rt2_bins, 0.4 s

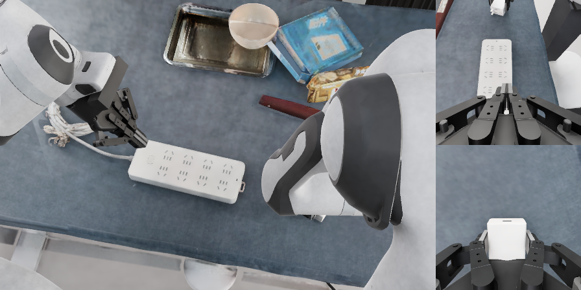R 347 -202 23, 0 0 -100, -89 45 0, 47. L 356 146 158, -7 -57 -82, -99 11 1, 1. Camera -141 -80 1018, 51 8 -86, 16 -99 0

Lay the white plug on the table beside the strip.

0 127 127 128 128 128 128 211 128 128 128 128 128 128 254
